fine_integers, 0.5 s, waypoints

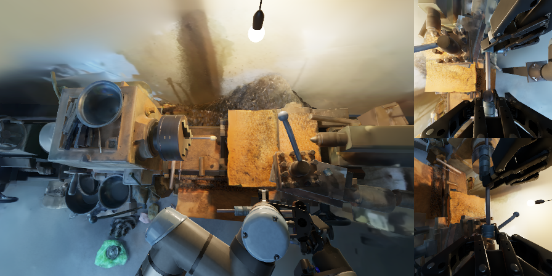R 404 -361 370, 77 18 -61, 64 -11 76, 29. L 420 -252 384, -2 -13 -99, -100 9 0, 25. Camera 506 -167 1050, 24 11 -97, -7 -99 -13
40429,-36113,37050,17709,17274,10364,2908,42027,-25167,38353,20481,-22417,1351,2473

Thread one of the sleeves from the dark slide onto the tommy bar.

40707,-32507,37342,17707,17255,10356,47,42013,-25179,38329,20485,-22414,1340,24
